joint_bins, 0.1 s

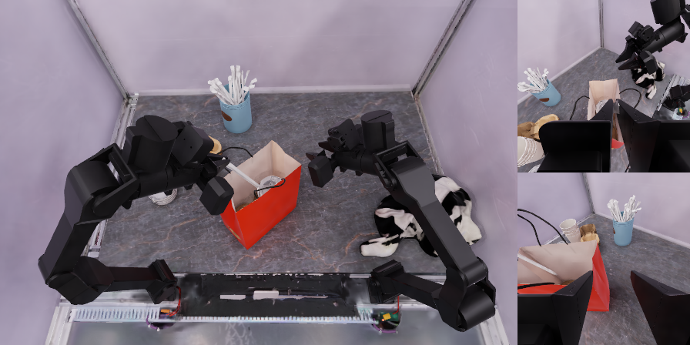R joints 24 66 73 -43 -22 -5, 279 -111 310, 54 65 -54, 70 -70 -15, 45. L joints -52 71 114 -77 -1 0, 172 93 438, 53 -63 -57, -78 -63 -1, 3. Camera -150 0 971, 49 4 -87, 1 -100 -4

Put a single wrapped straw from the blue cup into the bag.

128 128 128 128 128 128 133 127 127 109 136 125 127 6
